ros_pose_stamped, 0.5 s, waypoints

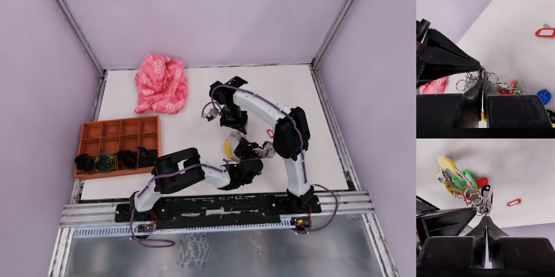R 287 -117 116, -7 -15 -99, 94 -34 -1, 3. L 255 -120 100, 96 -27 -11, -28 -71 -65, 2. Camera -177 47 947, 47 -2 -89, -5 -100 0
right_pose: {position: {x: 0.2869, y: -0.1173, z: 0.1157}, orientation: {x: 0.816, y: 0.571, z: -0.071, w: 0.042}}
right_gripper: {position: 0.0027}
left_pose: {position: {x: 0.2549, y: -0.1202, z: 0.1004}, orientation: {x: -0.656, y: 0.354, z: -0.651, w: 0.145}}
left_gripper: {position: 0.0017}

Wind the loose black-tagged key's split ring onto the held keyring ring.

right_pose: {position: {x: 0.2859, y: -0.1182, z: 0.1125}, orientation: {x: 0.817, y: 0.571, z: -0.069, w: 0.041}}
right_gripper: {position: 0.0000}
left_pose: {position: {x: 0.2576, y: -0.1169, z: 0.1000}, orientation: {x: -0.651, y: 0.360, z: -0.647, w: 0.164}}
left_gripper: {position: 0.0000}
